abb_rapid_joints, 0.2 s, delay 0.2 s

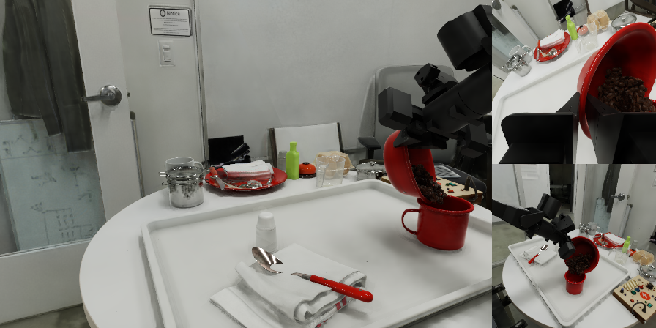R joints -5 83 51 -4 0 26, 419 -36 200, 81 -7 -59, -34 -87 -36, 3. Camera 47 473 321, 85 -45 -26, -47 -88 -3
MoveAbsJ [-4.9,83.0,51.3,-4.4,0.2,26.2], vmax, fine, tool0;
g_MoveTo 3.1;

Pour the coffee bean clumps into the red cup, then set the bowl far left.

MoveAbsJ [-8.4,76.8,40.5,8.4,-5.1,27.9], vmax, fine, tool0;
g_MoveTo 0.0;
